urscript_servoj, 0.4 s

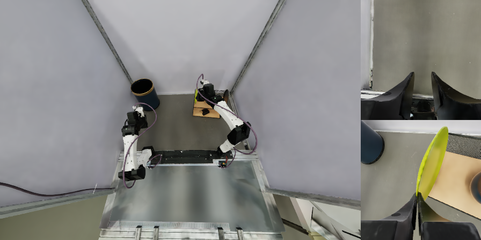R joints 24 91 90 -29 0 19, 425 -104 299, 79 36 -50, 24 -93 -29, 3. L joints 6 47 61 -60 1 1, 209 330 247, 70 7 -71, 9 -100 -1, 32. Camera -171 8 962, 49 4 -87, 0 -100 -4
servoj([0.4233, 1.5888, 1.5734, -0.4994, 0.0026, 0.3294]) # right
rq_move(246) # right
servoj([0.1082, 0.8152, 1.0719, -1.0429, 0.0138, 0.0252]) # left
rq_move(162) # left

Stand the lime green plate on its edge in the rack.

servoj([0.4239, 1.5865, 1.5615, -0.4897, 0.0033, 0.3295]) # right
rq_move(255) # right
rq_move(164) # left
